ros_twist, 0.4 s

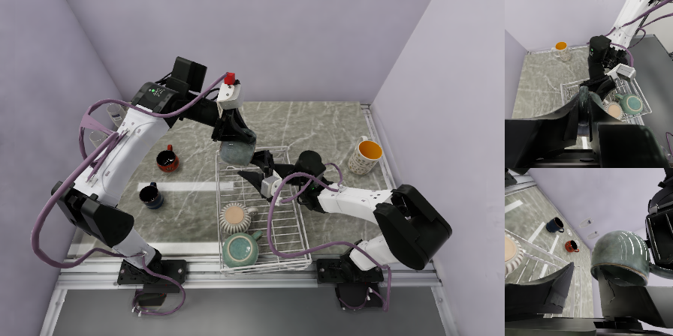R 248 27 244, 2 100 5, 49 -5 87, 47. L 271 11 362, -15 -94 -32, -99 16 -3, 15. Camera -119 10 854, 51 -2 -86, -1 -100 1

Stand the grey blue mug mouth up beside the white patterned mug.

right_twist: {linear: {x: 0.001, y: 0.000, z: 0.002}, angular: {x: 0.01, y: 0.00, z: 0.00}}
right_gripper: {position: 0.002}
left_twist: {linear: {x: -0.001, y: 0.000, z: 0.000}, angular: {x: 0.00, y: 0.01, z: 0.00}}
left_gripper: {position: 0.000}
